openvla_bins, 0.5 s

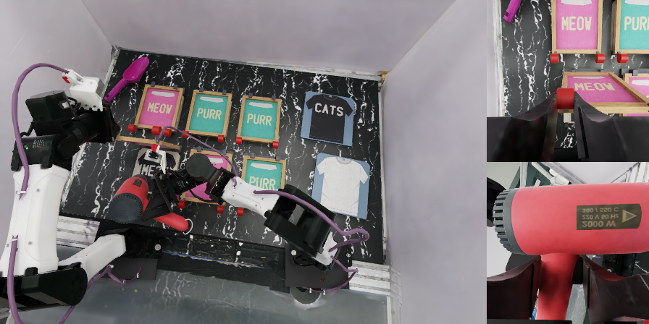R -252 126 637, -91 39 -16, -24 -19 95, 54. L -369 -102 686, 7 -47 88, 99 11 -2, 20. Camera 856, 1 -30 -95

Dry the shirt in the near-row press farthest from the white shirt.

118 142 126 140 122 135 101 128 128 128 128 128 128 49
